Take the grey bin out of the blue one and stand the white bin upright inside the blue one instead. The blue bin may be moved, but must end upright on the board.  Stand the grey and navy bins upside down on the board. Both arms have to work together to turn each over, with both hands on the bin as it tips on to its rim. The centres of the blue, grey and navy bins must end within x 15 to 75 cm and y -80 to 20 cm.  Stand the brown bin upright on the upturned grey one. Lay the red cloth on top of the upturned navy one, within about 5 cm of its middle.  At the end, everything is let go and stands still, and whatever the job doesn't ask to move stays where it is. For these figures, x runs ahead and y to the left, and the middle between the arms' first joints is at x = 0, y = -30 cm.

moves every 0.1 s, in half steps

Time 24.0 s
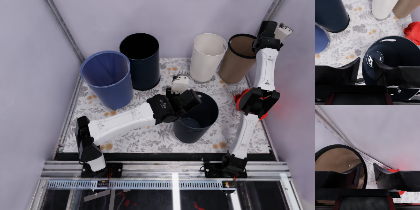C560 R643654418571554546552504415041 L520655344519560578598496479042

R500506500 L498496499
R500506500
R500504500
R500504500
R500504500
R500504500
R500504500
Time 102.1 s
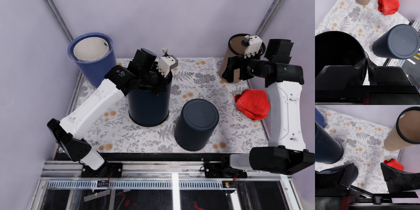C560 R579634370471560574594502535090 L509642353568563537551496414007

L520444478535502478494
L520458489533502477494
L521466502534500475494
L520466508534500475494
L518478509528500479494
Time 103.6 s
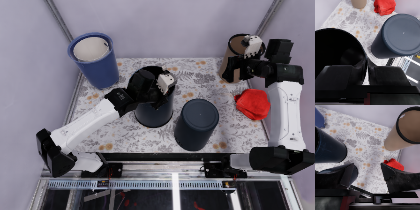C560 R579634370471560574594502535090 L510651344573554541547502412006

L509500506510504491495
L510500508510504491537
L510500508509502493537
L510502508507502494532
L506504502504502495500
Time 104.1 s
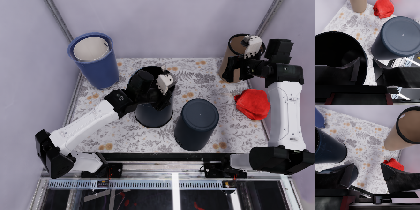C560 R579634370471560574594502535090 L511650345575551542547504412041

L503508503
L502508501
hold
L503496499
L501494498
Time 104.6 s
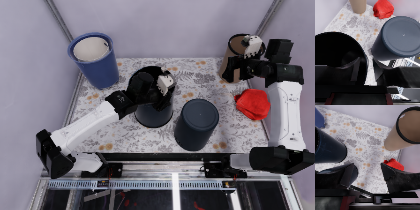C560 R579634370471560574594502535090 L512651345576549542546505411041

hold
hold
L499504497
L500504500
L500504500
L498504499
L500504500
L498504499
L498504499
L500504500
L500504500
L497504501
L497504501
hold
L501504498
L501504498
hold
L497504501
L497504501
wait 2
R494506500497502503500 L501490498
R489512500493502508500 L500478500
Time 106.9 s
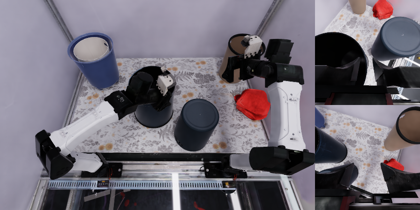C560 R579634370471560574594502535090 L511650345576549542546504411041

R478524502484504519500 L500458500
R467538502475506531500 L503434503
R454552503466508540500 L509408506503500497540
R443564503459506548500 L507400505504500500540
R434568499456506551500 L494402504494496498538
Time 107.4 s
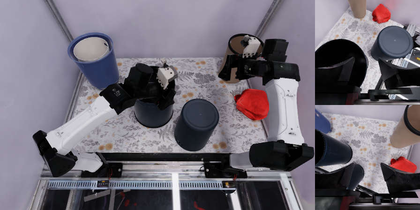C560 R576638372465563570594519529090 L512638345577548542546505411081

R432570496453506552500 L478408502486492497512
R447554493462504541500 L477442499486492498508
R445550493462504541500 L460458499473486493500
R445550493462504541500 L450472497461482489500
R437556492455504547500 L438470499454476481500
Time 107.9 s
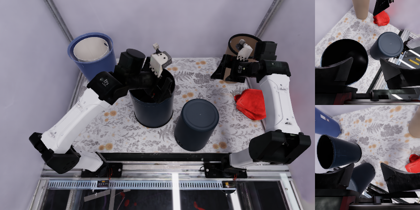C560 R569646372454566560588544519090 L505627346575550543553495415090

R433564494452504550500 L434462497453472477500
R432560496451506551500 L437466490452472474500
R432556496454506550500 L438464483452474474500
R432548498456506551500 L435458480454472470500
R433544501456504551500 L435452478456472469500
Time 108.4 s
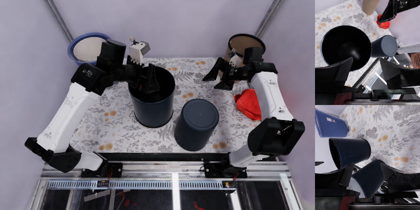C560 R560656372440565546574568500090 L491626349571554544567466433090

R433544501456504551500 L436456476456474469500
R435544502454504550500 L439458475456474469500
R434542499454504550500 L443464477456474469500
R434538499454504550500 L443470477456474469500
R434536497454502550500 L445474476457474467500
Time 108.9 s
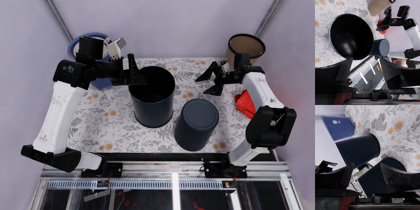C560 R552665373426558534554581478090 L478624350570556545571442461090

R434536497452502550500 L447474476459474468500
R435534495452500550500 L451476478459476468500
R435534495451500547500 L454484479456476469500
R436532493451498547500 L457492483456476469500
R435530491451498547500 L458498485454476469500
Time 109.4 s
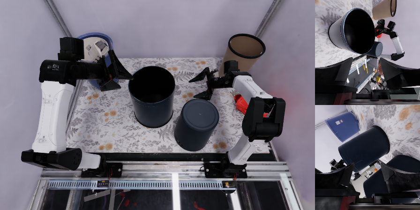C560 R542673374415546524533584456090 L465624350569556546566426491090

R435530489449496546500 L463506491454478469500
R434530486447494545500 L464518494453478468500
R437526485448492544500 L468530500449478466500
R440524482449492542500 L468536504447478466500
R450520480453490537500 L471536508447478466500
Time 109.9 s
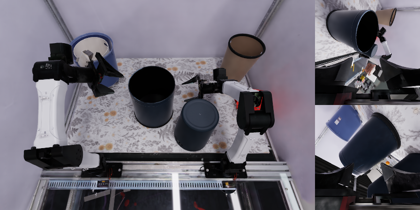C560 R533679373407533514518576437090 L457628350570557544555418518090

R456514480457490532500 L473536508450478464500
R466508482465490527500 L475538509450478464500
R475508481470492520500 L477538510450478464500
R482504482477492514500 L480540513450478464500
R487506484482492512500 L481542514450478464500
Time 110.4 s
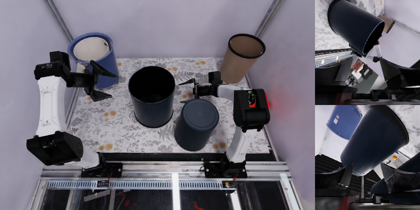C560 R528681372403523508510567426090 L450637353572557540537420548090

R489508485485494509500 L486546514448478464500
R492510484486494507500 L488548514448476464500
R492512482486494507500 L493552517448478464500
R490510481487492506500 L496554520449478466500
R492510484487494506500 L501556524451480467500
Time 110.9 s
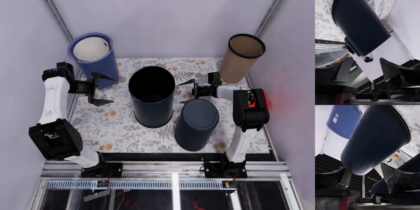C560 R527681371402521506509565425090 L447651355576557531516438576090

R494508489490496503500 L507558526451480467500
R499504493493498501500 L514562525450480469500
L521564524450482469500
L530566523447484470500
L534566522450484469500
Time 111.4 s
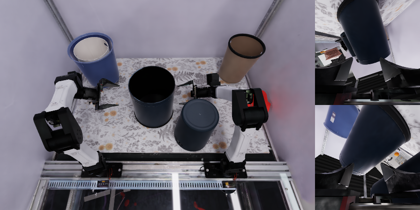C560 R526682370402520504510563423090 L448665357580556524501460591090

L529544518460488475500
L526536517466488478500
L524526516470490479500
L525528512470490477500
L522524509472492480500
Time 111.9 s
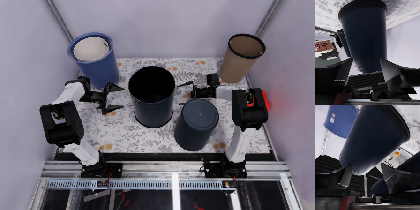C560 R526682369402520503510562422090 L453676359583553517493480598090

L519520508475492481500
L517512507479494483500
L517512505479494483500
L516512502479496483500
L514510502481496484500
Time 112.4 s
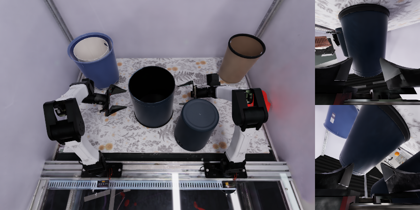C560 R526682369402520503510562422090 L455680360585551515489488599090

L514508502481496484500
L514508502480496485500
L515506500482496486500
L512502498486498488500
L510498497488498487500
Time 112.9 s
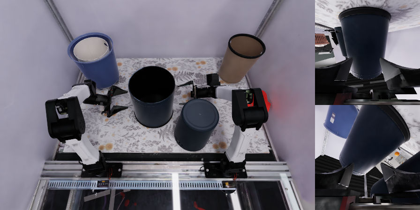C560 R526682369402520503510562422090 L456682360585550514488494599090

L507494499490498487500
L507494499490498487500
L508494497489498489500
L508496497491498490500
L505496498492500493500
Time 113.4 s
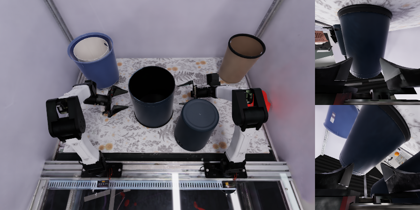C560 R526682370402520503510562422090 L457682360587547513487497599090

L503496497495500496500
hold
hold
L501496498
hold
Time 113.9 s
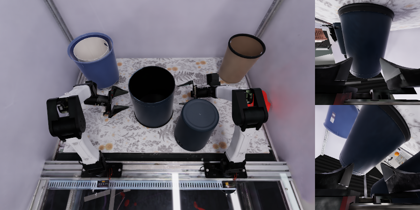C560 R526682370402520503510562422090 L457682360588546512487499599090

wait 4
L499496502
L499498502
L499498502
L499496502
L499498502
L499498502
hold
hold
hold
R483494495 L514494497
R465490490 L529490492
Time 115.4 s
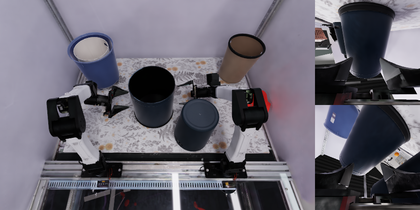C560 R526682370402520504510562422090 L458682360588546512487500599090

R455490488 L537492494
R451492482 L538500496
R451488476497496501500 L534506496499500497500
R455482473499492502500 L532508496499502493500
R449480460500486504500 L539500488498508488500
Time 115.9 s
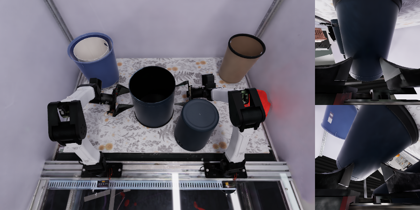C560 R520682370402520503510562422090 L464679360588546512487498599091

R435480441500478504500 L550490477500514483500
R432480434502476505500 L554486472501518481500
R427478425502472505500 L556482469504520480500
R429450426507466514500 L553454470506520470500
R432422427511462522500 L551426469508520458500
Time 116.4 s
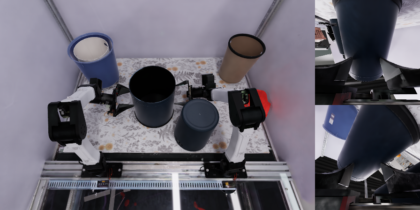C560 R519682370402520504509561422090 L464679360588546513487498599091

R432410427512460524500 L551418469509520456500
R432402427514458525500 L551410469510522454500
R433394425520458525500 L549410470515522457500
R435390426527458524500 L547410474522524457500
R435396426527458524500 L547414474522524461500
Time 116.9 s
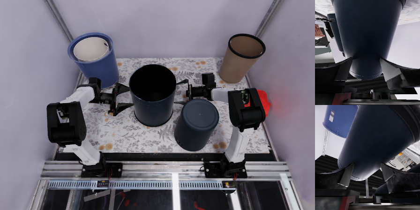C560 R519680370402517503508560421091 L465675360590542513486498599092

R433388425539458522500 L546406478534526460500
R433396425537460521500 L547412476531526461500
R432390423547460521500 L546406478542528461500
R433398421544462520500 L547410476539528462500
R428390421553462519500 L548404476548530461500
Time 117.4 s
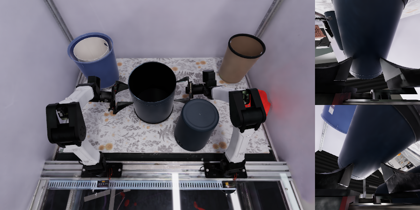C560 R519675371401514502508567426091 L465672361592537515487490599092

R428398421549462518500 L547410476544530462500
R426392421557462519500 L549404475551534460500
R425402418549462518500 L548412472544532462500
R424402417558462517500 L551410471553536461500
R424412417552464515500 L551418469547534465500
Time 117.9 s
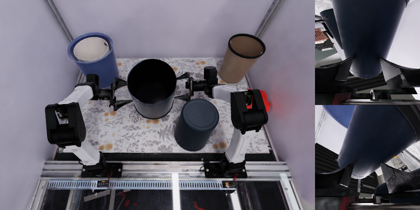C560 R519669372401511503507576436091 L465667363593531518489477597092

R420410416560464516500 L552416467556538464500
R421418414553464513500 L554420464548536466500
R420418416563466515500 L554418464557538467500
R419418418570466513500 L554416464565540468500
R421420418579468513500 L553416461572542471500
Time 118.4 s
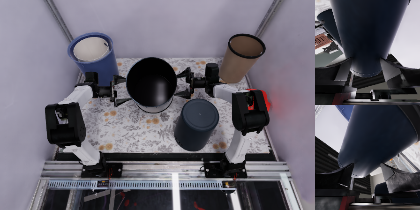C560 R519664373400509504506587451091 L465663365595524519492459591092

R421422418584468512500 L553416459576542473500
R421428418588470512500 L554418457579544476500
R421432423590470513500 L554416457581544477500
R423438423591472511500 L555418455580544478500
R423442428591472511500 L556418453579544480500
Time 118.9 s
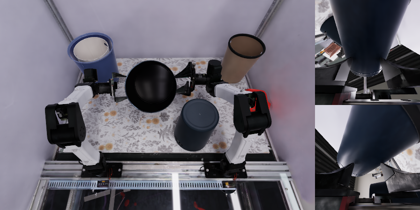C560 R519658372400505504504598482091 L465659367596517521496433574092

R425444429593474510500 L556420452578544484500
R425448431593474510500 L557420450575544485500
R426454431596476509500 L558424448574544489500
R427456436596478509500 L559424446571544490500
R425456439598480508500 L560424447575544491500
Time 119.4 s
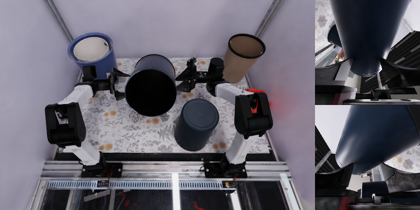C560 R519655371400503501503598518091 L465656368597513520501414550092

R426458444597482507500 L562428448575544491500
R424462448597484507500 L565432446574544493500
R424466452596486509500 L566438445574544493500
R423468456598486509500 L568444444573546495500
R421468459598488509500 L570450444571546494500
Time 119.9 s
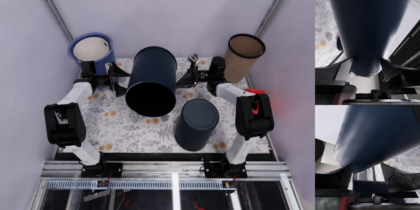C560 R519654369400502498501587549091 L466653369597512520508403522092

R423472460598488509500 L572456445571548496500
R423474462596488509500 L572464445569548496500
R425478461594488508500 L574472446566548497500
R426478464591488509500 L574482446562548495500
R427478462591486509500 L574492446561548494500
